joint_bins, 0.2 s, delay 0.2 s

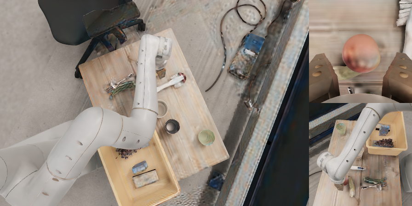R joints 24 62 41 50 -38 78 -120, 694 194 62, 0 1 -100, -3 -100 -1, 112. Camera 543 -81 1085, 6 10 -99, 91 -42 1

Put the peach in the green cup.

128 128 128 128 128 128 128 133
